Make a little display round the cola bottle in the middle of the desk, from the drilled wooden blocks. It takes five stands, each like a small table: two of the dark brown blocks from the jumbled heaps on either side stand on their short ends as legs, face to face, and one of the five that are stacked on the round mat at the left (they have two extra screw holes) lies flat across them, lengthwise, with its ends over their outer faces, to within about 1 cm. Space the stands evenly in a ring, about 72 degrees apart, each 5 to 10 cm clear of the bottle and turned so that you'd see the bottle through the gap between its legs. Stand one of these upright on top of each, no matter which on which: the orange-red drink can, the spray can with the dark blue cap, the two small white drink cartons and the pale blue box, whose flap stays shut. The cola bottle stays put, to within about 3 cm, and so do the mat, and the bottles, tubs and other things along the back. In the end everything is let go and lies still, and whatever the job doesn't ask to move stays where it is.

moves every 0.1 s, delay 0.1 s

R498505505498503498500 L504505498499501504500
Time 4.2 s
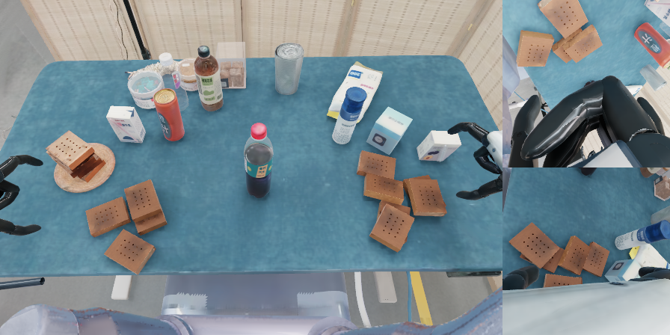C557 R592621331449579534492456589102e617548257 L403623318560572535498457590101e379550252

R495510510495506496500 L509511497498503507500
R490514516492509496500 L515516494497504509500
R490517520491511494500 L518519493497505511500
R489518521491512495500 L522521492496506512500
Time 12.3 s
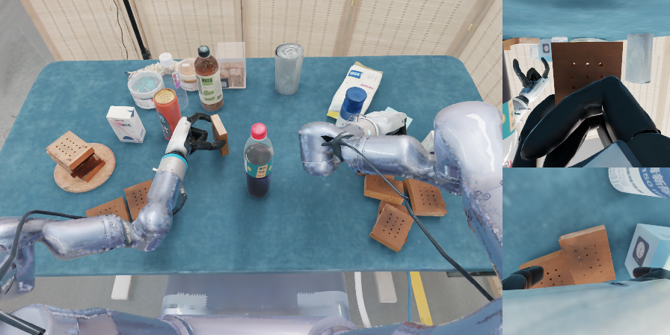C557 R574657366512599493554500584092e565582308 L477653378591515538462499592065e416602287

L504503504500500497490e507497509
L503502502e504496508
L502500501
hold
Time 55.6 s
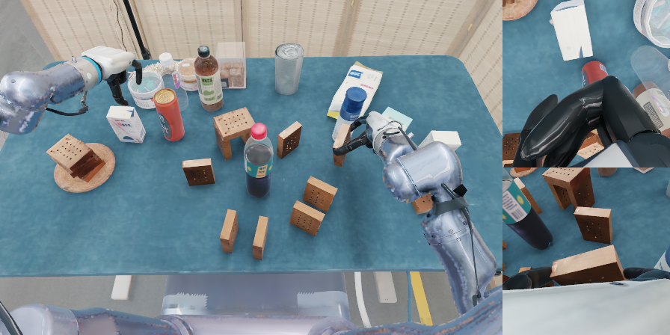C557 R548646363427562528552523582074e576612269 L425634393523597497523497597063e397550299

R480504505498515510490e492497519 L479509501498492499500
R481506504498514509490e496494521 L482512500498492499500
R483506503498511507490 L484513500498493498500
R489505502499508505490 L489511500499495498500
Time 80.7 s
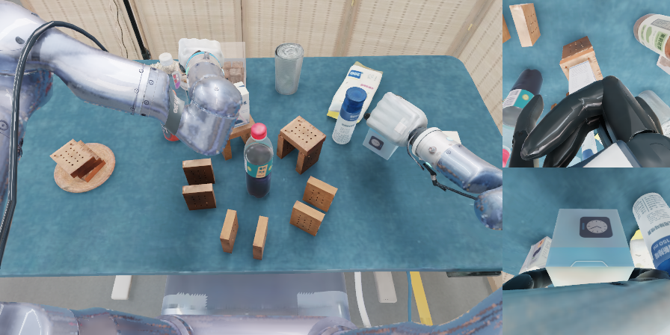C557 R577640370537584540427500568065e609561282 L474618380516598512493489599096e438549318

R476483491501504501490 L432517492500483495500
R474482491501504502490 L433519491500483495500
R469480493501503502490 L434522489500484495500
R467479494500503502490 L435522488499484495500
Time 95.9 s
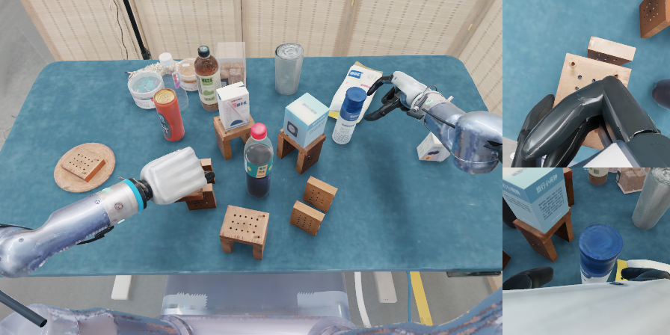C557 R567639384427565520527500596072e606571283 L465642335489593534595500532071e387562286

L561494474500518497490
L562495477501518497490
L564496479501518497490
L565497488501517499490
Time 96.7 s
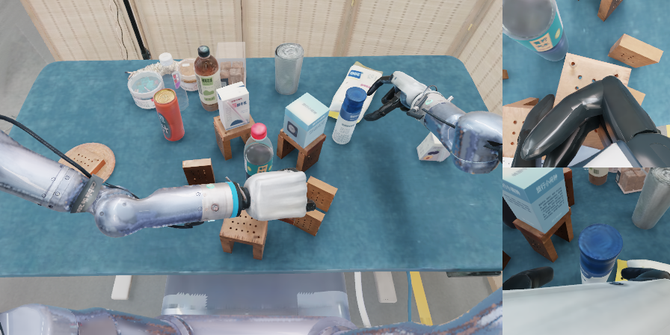C557 R567639384427565520527500596072e606571283 L519641327509592537598498482071e414570310

L544508514504510502490
L526511509502506501490
L514510504503503500490
L506507500e510501502
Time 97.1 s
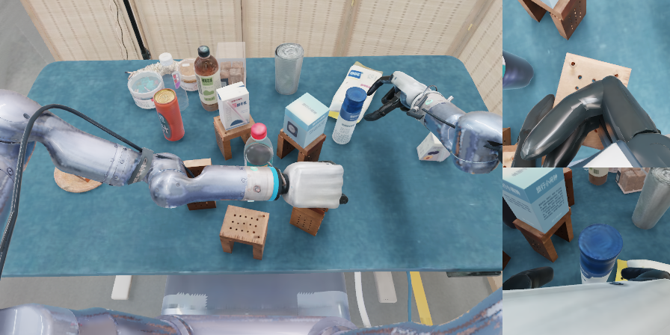C557 R567639384427565520527500596072e606571283 L531645332510591539597500474071e426572314

L503502499e506497503
L502499501
L500499502
hold
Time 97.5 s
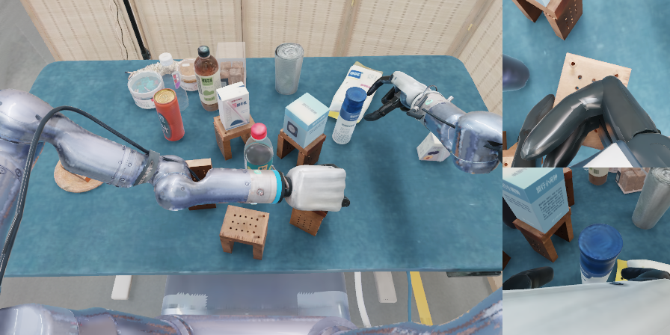C557 R567639384427565520527500596072e606571284 L531645331510591539596500473071e428572314

hold
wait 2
R497506507 L499504500
R494512513499501500500 L499508499
R487514512 L499509499
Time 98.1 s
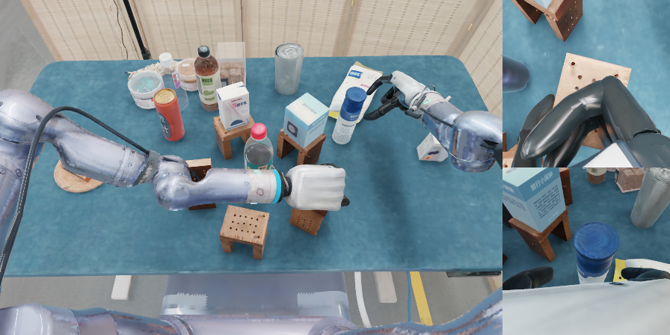C557 R567640386427565521527500596072e605572285 L531646332511591540596500473071e428573314

R483514509 L499509499
R488514505 L500507500
R494512502 L500507499
R499510501 L500505499
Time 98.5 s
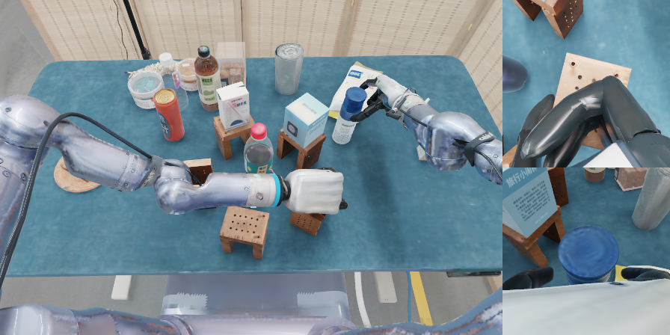C557 R562646389427565520528501596072e600577289 L531649332511591540596500473071e429574314

R499508500 L499505500
R501504500501500501460 L500503500499500500532
R501502500501500501460 L500502500499500501532
R502501500500500500460 L500501500500500501522
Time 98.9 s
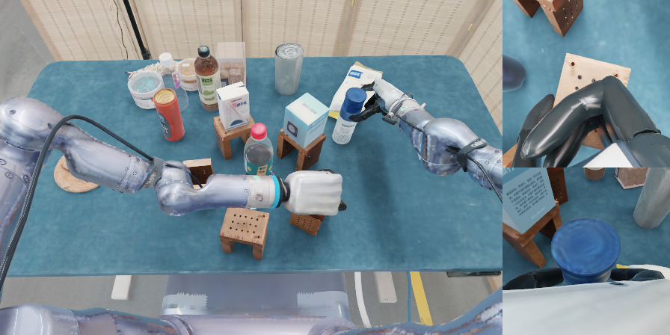C557 R561648389427565521527500596048e599580288 L531650331510591539596500473090e429575314

R501501499500500499460 L500501500500500500506
R501501499500500499460
hold
hold
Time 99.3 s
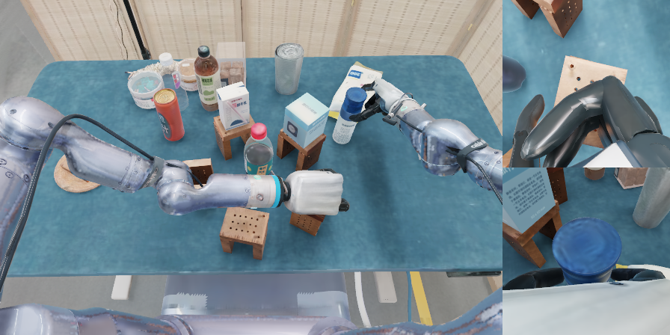C557 R561648389427565521527500596048e599580288 L531650332511591539596500473094e429575314

R501492498 L496492499
R501483496499499500490 L493483499500498500500
R500474490500496500490 L482478501500494500500
R498471484500494500490 L472481500497491499500
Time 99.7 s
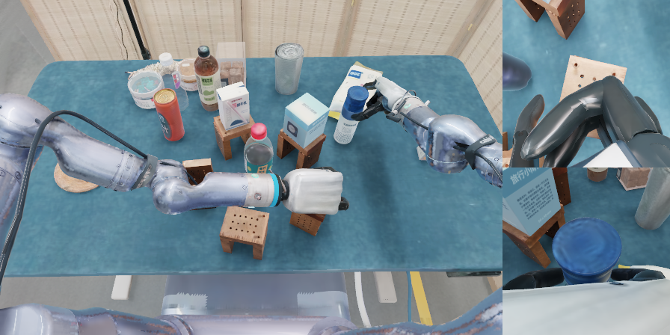C557 R561643387427565518525500597048e603574287 L528644331509590542597501475094e423572313

R495472473499491499490 L454487500496485499500
R494472467499489499490 L440490502499482500500
R490473464499488500490 L433498503497481500500
R487473464499488499490 L434500507499481500500
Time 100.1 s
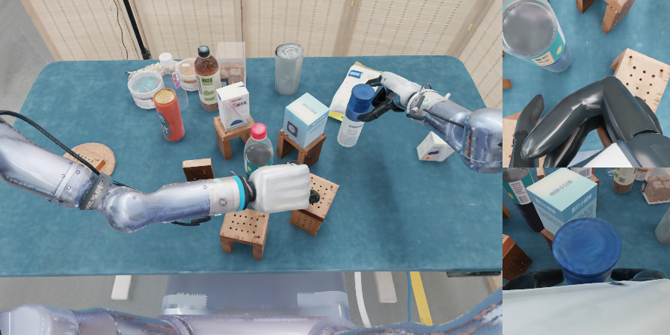C557 R559632374425566506510502599048e610562280 L507640330502592540600500496094e410568307

R482473466500487499490 L435503508500482500500e464495474
R479473468500486500490 L436504509499482500500e467493473
R475475470500486500490 L435504513501483501500
R471477471500486501490 L436505515500483500500
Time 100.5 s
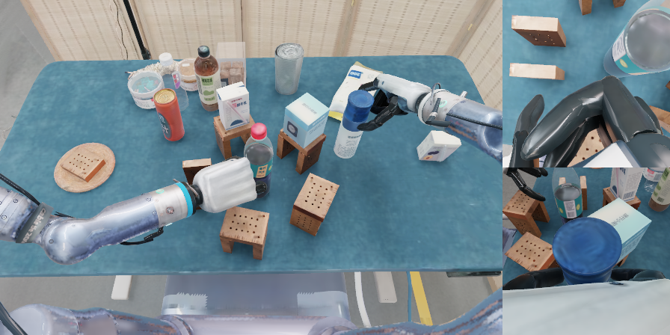C557 R551622360426567491491503600048e613551274 L481642333492592538598500522094e396566296

R467480472500486501490 L437506518500482501500
R466483474501486501490 L437506520501482501500
R462485475501486501490 L439507521501482500495
R460487475501486501490e495488509 L438507523501482501495
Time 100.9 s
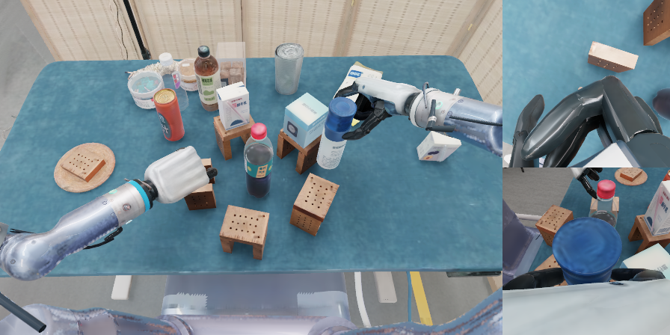C557 R537616348429566477471503596048e613545273 L456645340482592534589500546094e388564286

R459490476501486501490 L440506524501482501500
R461494476502485499490 L440506525501482501500
R460495476500485501490 L441508524501482501500
R458497475500485501490 L440508525501482501500
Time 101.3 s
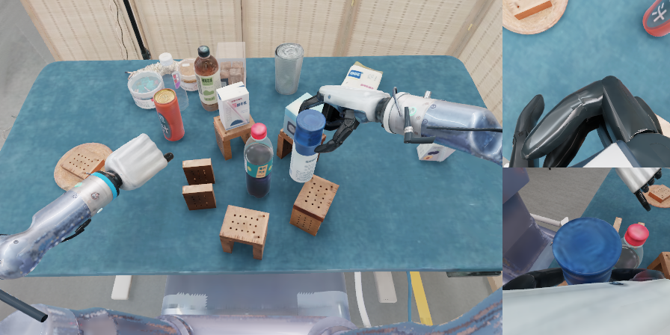C557 R523613340433566465455502589048e611543277 L435648349474592529576501565094e385563282

R459498474500485501490 L442509524501482500500e501501502
R460497472500485501490 L443509524501483500500e502503504
R463498472501486501490 L445509525500483500500
R464498470501487501490 L444510525500483501500
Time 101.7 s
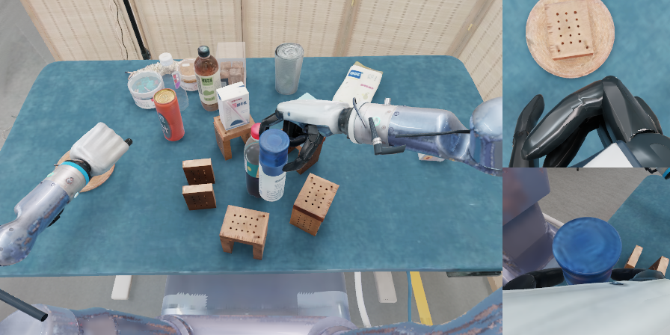C557 R507613329441565452438502578048e607544285 L410652358467592522557501582094e386565282

R472501475500490501490 L452512523501485500500
R477503479500492501490 L459515520501487500500
R485508487501495501490 L474517513500491500500
R490510491501497501490 L486518508500495499500
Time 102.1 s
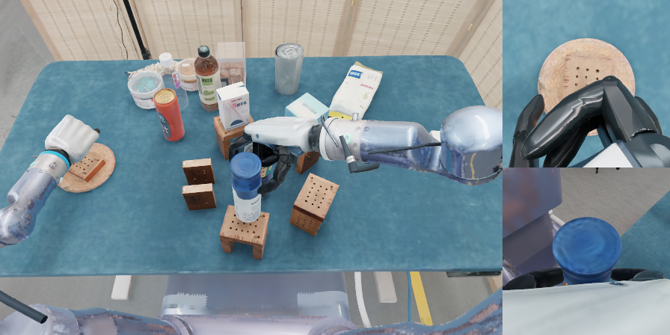C557 R496615319448565444427500568048e603547291 L388658367461591514537501593094e388570283

R496507497 L497512504
L501503502
L503499502
L502499502
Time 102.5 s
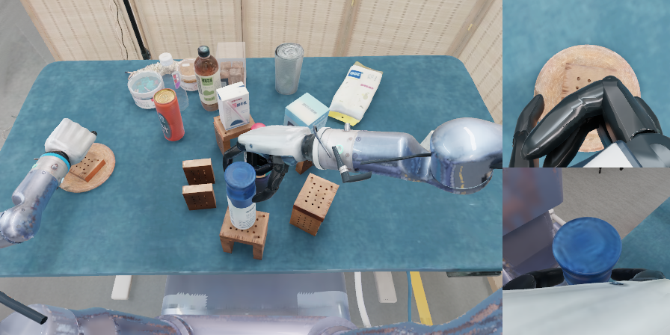C557 R495617318448565444427500568048e602550292 L387662367462592514536501593094e389573284

L502499502
L501499502
hold
hold
hold
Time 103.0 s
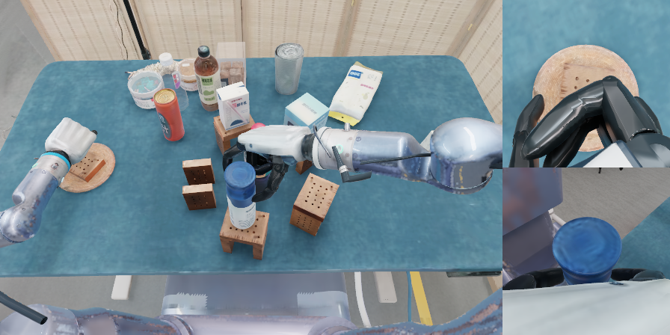C557 R495617318448565444427500568048e602551292 L387661368462592514536501593094e390575284

hold
R500504498 L501510499
R501509497 L501520499
R501510497 L502522497
R501509499 L501519497
R501508500 L500514498
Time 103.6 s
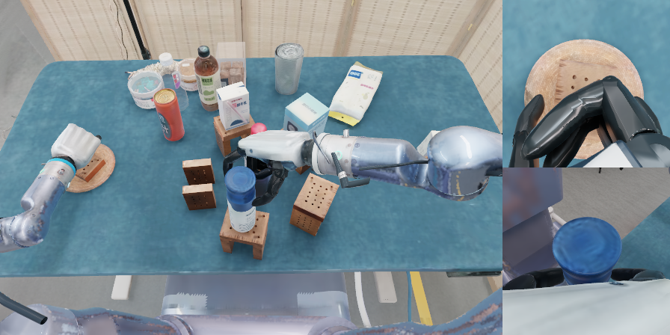C557 R495619317448565444427499568048e603553292 L387668368462592514536500593094e392579284

R501507499 L500511498
R500504499499500499532 L500506499499500501460
R500501499499500499532 L500503499499500501460
R500500500500500500522 L501501499500500500460
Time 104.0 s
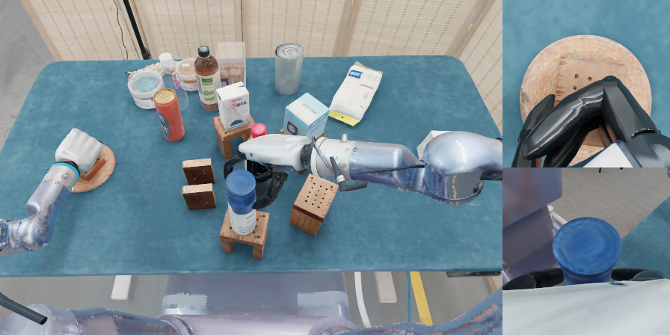C557 R495621317448565444427500568066e603555292 L387671368462591514536501593068e394582284

R501501500500500500506 L501501499500500500460
L500501499500500500460
hold
hold
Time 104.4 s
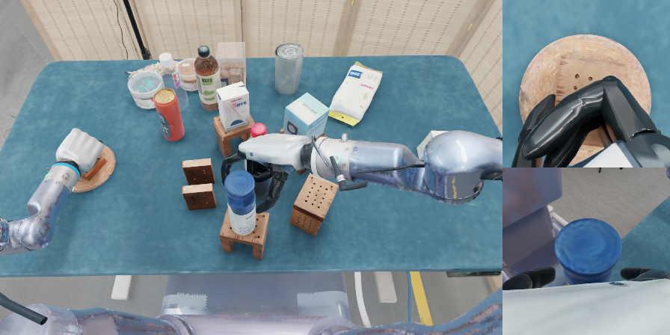C557 R495621317448565444427500568069e603554292 L388671368462591514536501593068e393582284

R507491505501500498500 L501494499
R513481510502501496500 L502487499
R529487521505504493500 L505478499500501500490
R544500527506506490500 L507473499500503500490
R555509530507508487500 L519472497499506500490
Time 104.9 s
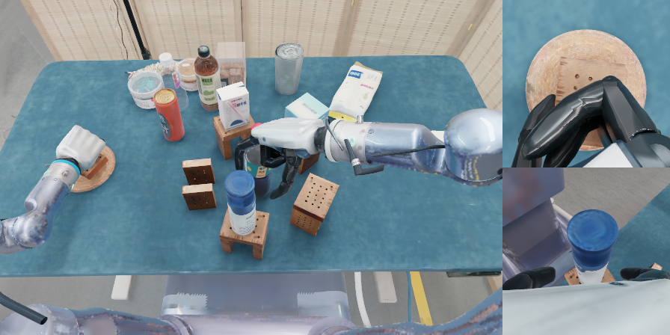C557 R507618325452572450430503572069e605543288 L392665367463592514539502592068e390575284

R558510528508507487500 L528472495498509501490
R560511523507508487500 L536473495498512500490
R562510522507508486500 L536475494498513500490
R561511521507508486500 L537478493499514500490
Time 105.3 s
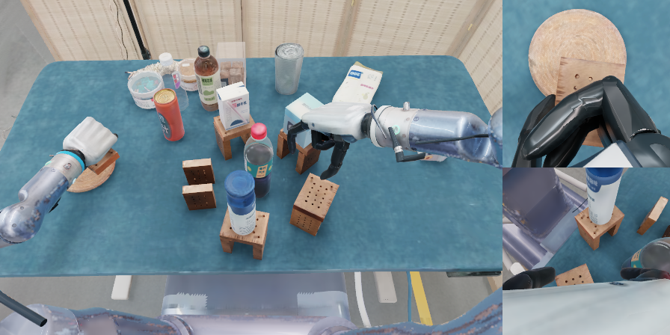C557 R531622335463586464440507579069e608536279 L406655363466593516553505585068e388565285

R562512522508509486500 L539479493499515500490
R561513524507509486500 L539481491499516500490
R560514526507508486500e500497498 L540482491500517499490
R559515527507508486491 L540485490501517499490
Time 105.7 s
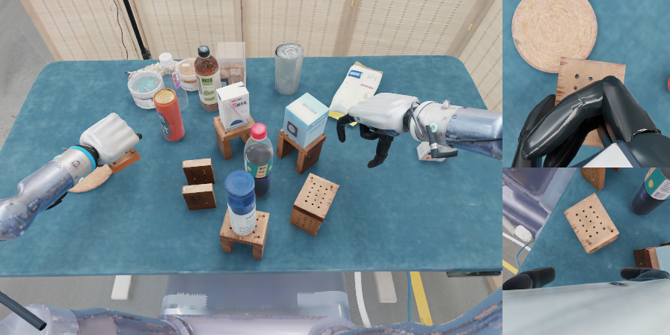C557 R553626344476594476450509586069e609534275 L421649360471593520568506573068e387558286

R557516527508507486491 L540486489501517500490
R556516527508508487500 L542488488501517500490e505489509
R557517525507508487500 L542489488502517499490
R557517525507508487500 L543490488503517499490
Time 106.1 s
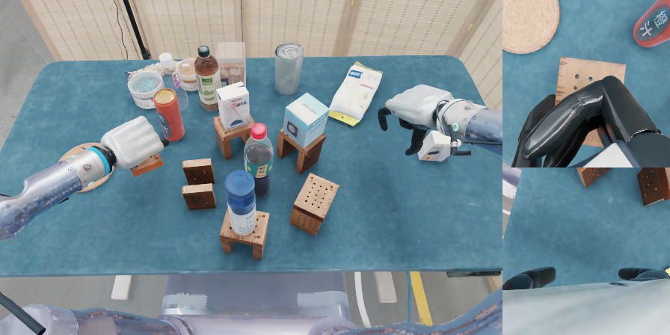C557 R577632356494599489462508592066e610538277 L438644355478594527584504554068e388554288

R556518525507508487500 L542491488504517500490
R556519524507508487500e498523513 L543494488503515500490
R556518525507508487500e497526514 L542496487503514500490
R550519523506506487500 L536500489502511499490
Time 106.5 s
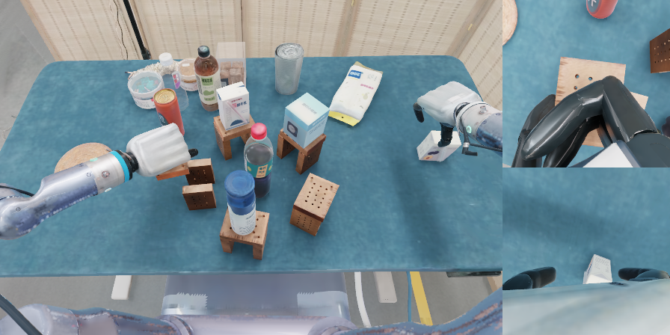C557 R601639367512599499474504597066e610547281 L455641350485592535594502534068e390554292

R543521520505506490500 L529504491502509499490
R528522513504504493500 L518509495502506500490
R517522508502502496500 L510513497501503500490
R506514502 L504508499
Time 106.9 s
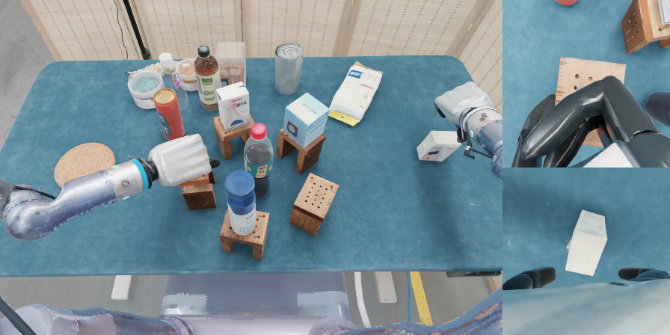C557 R617648375526596505482500598066e608559284 L465645347490592539597501524068e393558295

R501505499 L502501500
L500498502
L500499502
L500499502
hold
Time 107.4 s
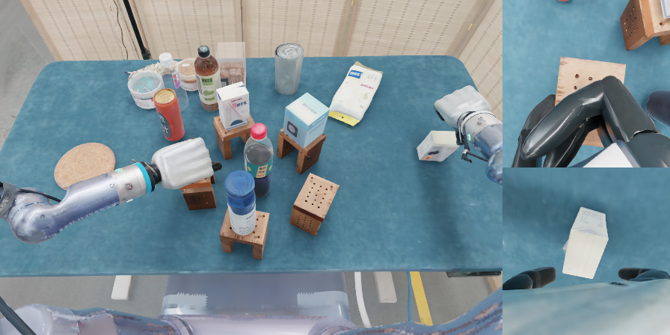C557 R618649375526596504482501598066e608562285 L465646346490592539597501524068e393560295

hold
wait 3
R499510500 L500504500
R499520501 L500508500
R499522500 L500510498
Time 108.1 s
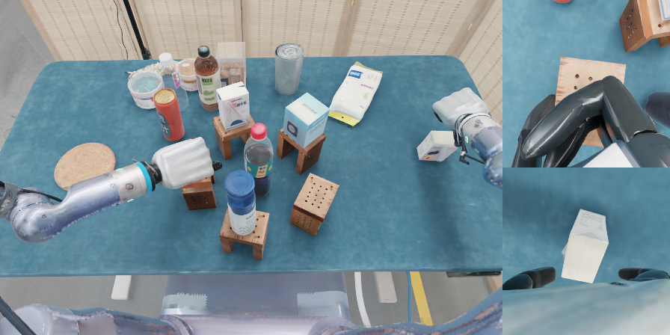C557 R617654375526596504482500598066e607565285 L466647347490591540597500523068e393561295

R500518500 L499510498
R500512500 L499508498
R500509500 L499507499
R501504501501501500460 L499504498500500501532
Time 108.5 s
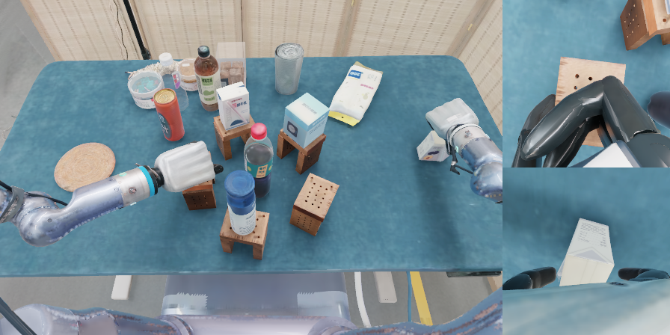C557 R617659375526596504482501598066e605571285 L466649347490591540597500523068e394563295

R501502500501501500460 L498502498500500501532
R500500500500500500465 L498502498499500500521
R501499501500500500467 L498502499499500500505
R501499501500500500467 L497502499
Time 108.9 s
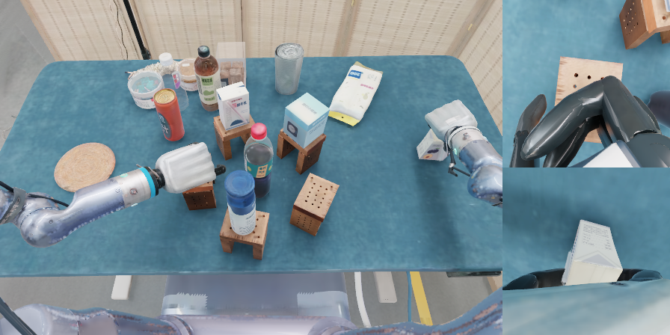C557 R617660375526596505482500598037e605572285 L466650347490591540597500523090e394564295

R501499501500500500467 L498502499
R500499500 L498501500
R497488499500499500490 L498493500
R494476498500498500490 L498486501
R482466494499493500490 L498480507501497500500
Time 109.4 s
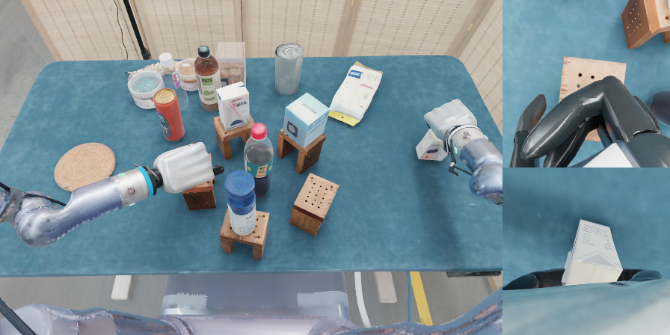C557 R616658374526597504481501598037e606568285 L465648346490591539597501523090e394562295

R469463489498489500490 L497477512503494501500
R457466484497484501490 L494481519503491500500
R452469481497482502490 L491487524503488500500
R451472479498480501490 L489488529503487501500
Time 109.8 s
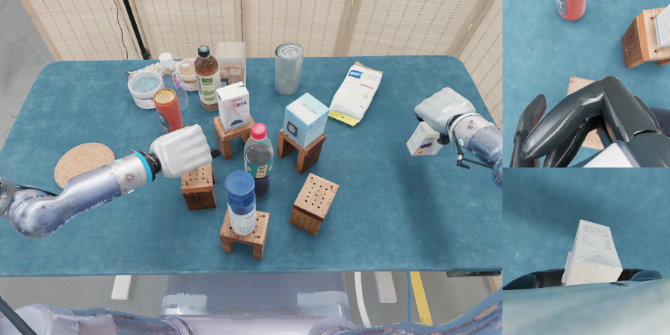C557 R599643367523597505460505591037e610552280 L462640354482588543594502534090e393558295

R451474478498479502490 L491488529502487499500
R453477476499478501490 L490487533503487500500
R454479476501478500490e501480488 L489488534502487500500
R452482475502478501490e499483494 L488488535501488499487
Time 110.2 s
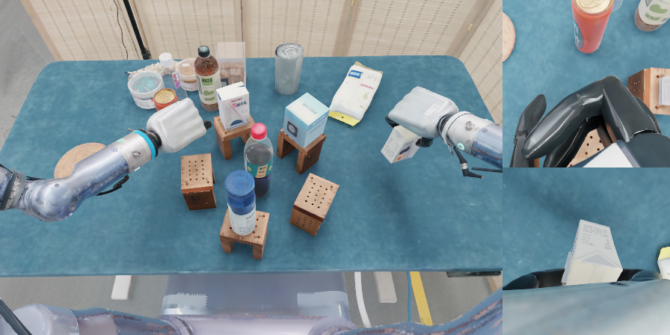C557 R580634358518598508437505578037e612543275 L458635366474587543587502549090e395558297

R450482475503478500490 L487488536501489500487
R448484474504478500490 L486488536501490500494
R446486473504479501490 L485488537500491500500
R445487473504481500490 L485490534500493500500
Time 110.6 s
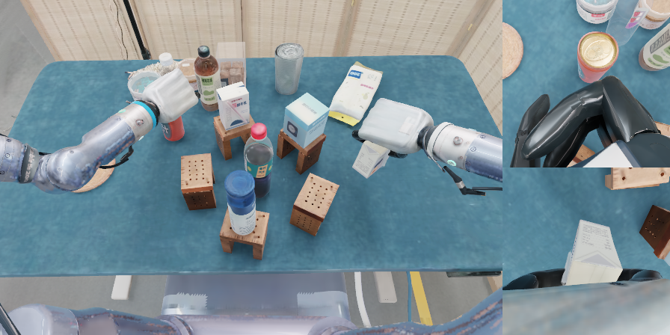C557 R557628345512598517414502552037e611538274 L450631382467586538577501564082e400556302

R445488473504482500490 L487491531500494499500
R450493475503485501490 L490498524500495499500
R455497478503487500490 L492502520500496499500
R469505485501493501490 L497510511
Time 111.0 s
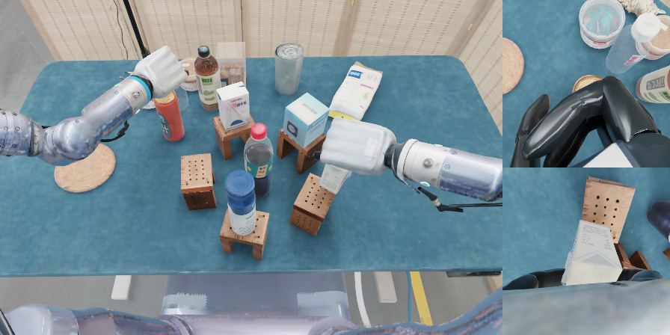C557 R539625336510596524406501533037e611539275 L445629392464586536572501569082e402554304

R480511491500496502490 L500513505
R492509496 L503510501e505505503
R498503499 L502504499e504500503
L502499500
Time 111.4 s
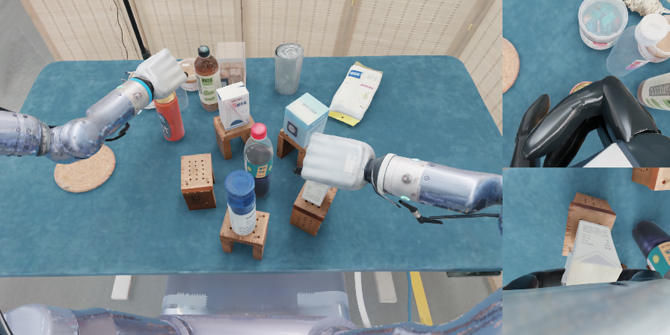C557 R532628332508597525404501527037e611545277 L444633394465587535572501570082e403557305

R499498501
R498498501
R499498501
R499499501
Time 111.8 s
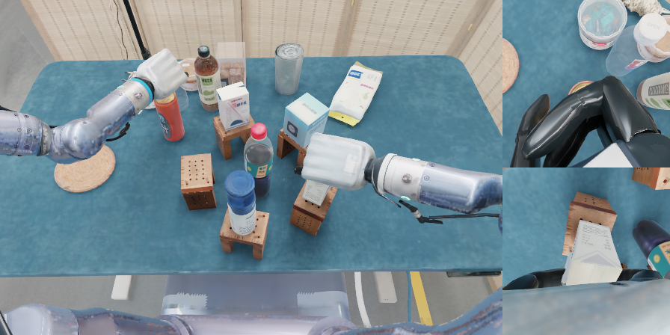C557 R532628333508596525404500527037e611545277 L444633394465587535572501570082e404557306

R499499500
hold
hold
hold
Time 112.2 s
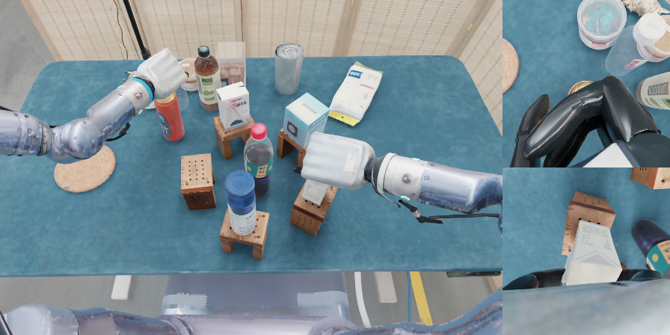C557 R532628333507596525404500527037e611545277 L444632394465587536572500570081e404558306

hold
R499504500 L500510500
R499509500 L500520500
R500511500 L500524498
R501509500 L500521498
R500507500 L499515499
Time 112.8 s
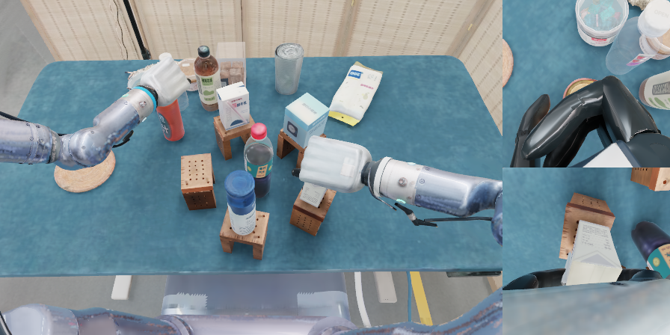C557 R531631333507596525404500527037e612548278 L445639394465587536572500569081e405563306

R501506500 L499512499
R501504500500500499535 L499507499499499500460
R501502500501500499535 L499504499499499500460
R500501499500501500524 L499502499500499500460
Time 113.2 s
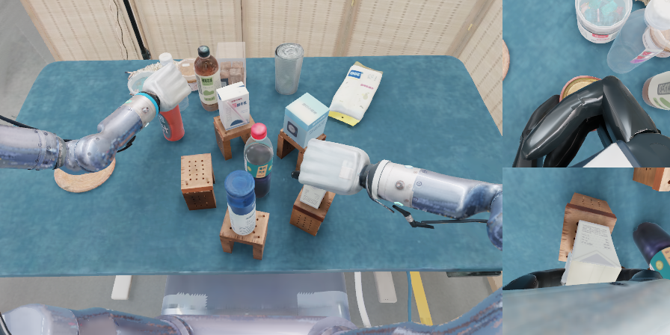C557 R532632333508596526404500527048e612550278 L444642394465587536572500570056e406565306

R501502498499501500506 L500502499500500500460
R501502499 L500502499499500500460
R501502499 L499502499
L499502499
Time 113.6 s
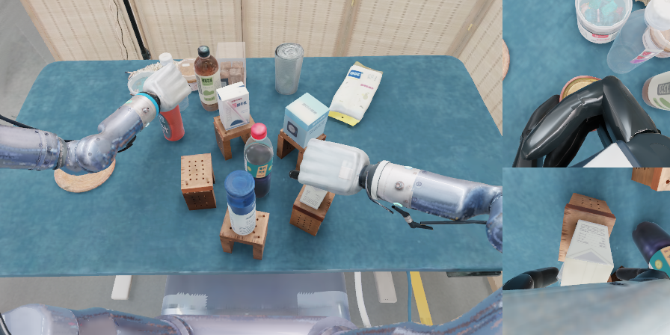C557 R531632333507596526404500528061e612550277 L444642394465587536572500570056e406565306

R502491501 L501490497
R502481502 L502477496499501500490
R505476506 L510461489499505501490
R510478508 L515450484498509502490
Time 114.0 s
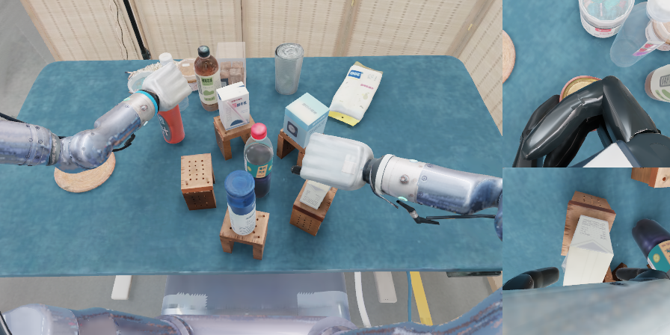C557 R533627333507597524404500529061e611544277 L446636390465588533574504568056e403556304

R519483511 L520449474497514501490
R525488512502500500500 L520449469497516501490
R536493511 L517456467499517501490e484458473
R542494510 L515462467501518501490
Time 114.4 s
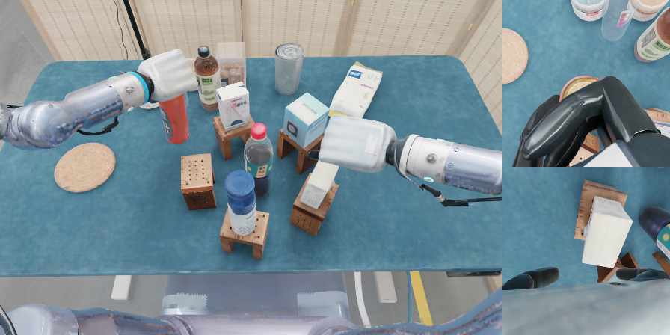C557 R541622337506597524404499529061e609535275 L455620378472590533585507552056e399540299

R548498510502499498537 L509472472502515501490
R549500510502498498537 L506479478503512501490
R549503511502498499518 L504486483504509500490
R547504511 L504489486504508500490
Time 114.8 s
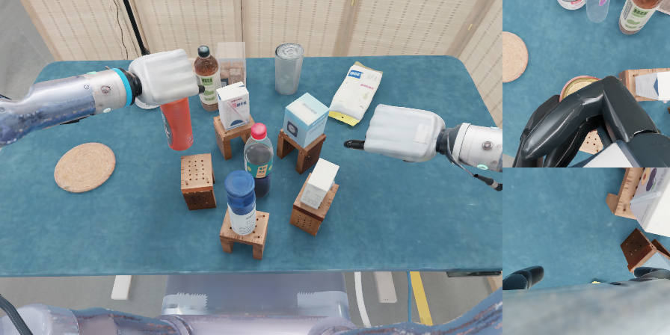C557 R561622342507596525404499529094e609531274 L459611366480591537594507535056e391534288

R543507509 L505489482504509499490
R540508508 L507487478506511500490
R531511506 L511488470507513499490
R523512504500499499500 L514491463507515498490
